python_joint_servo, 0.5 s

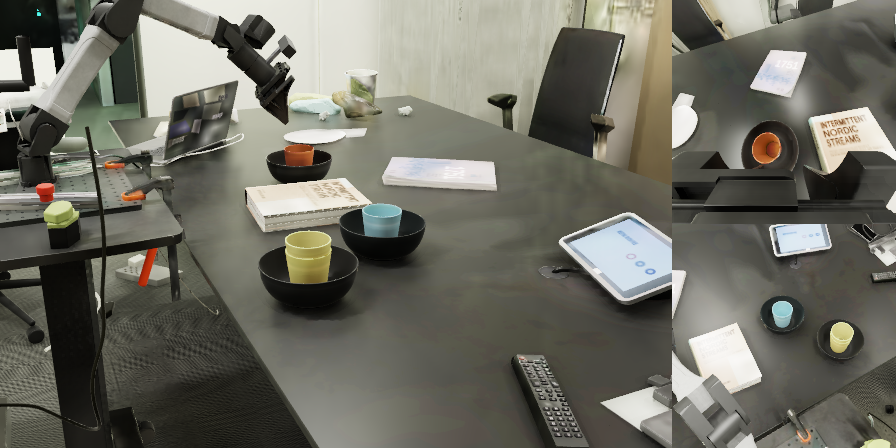R joints 25 131 107 -23 15 27, 537 221 190, 72 4 -69, -8 -99 -14, 60. Camera 246 -1440 556, 23 90 -36, 97 -25 0
arm.servo_j([0.434, 2.280, 1.875, -0.401, 0.266, 0.465])
arm.gripper.move(0.060)

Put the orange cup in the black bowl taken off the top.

arm.servo_j([0.433, 2.263, 1.849, -0.411, 0.262, 0.464])
